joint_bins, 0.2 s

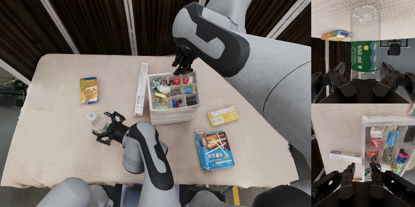R joints 10 3 0 -118 23 120 33, 537 -85 272, -5 34 -94, -99 -17 0, 34. L joints 55 -53 -113 -160 27 135 -6, 333 239 117, 41 89 -19, -91 41 0, 85. Camera 146 -14 849, 37 1 -93, 5 -100 1

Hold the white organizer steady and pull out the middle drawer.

128 128 128 128 128 128 128 102 127 128 129 128 127 128 129 255
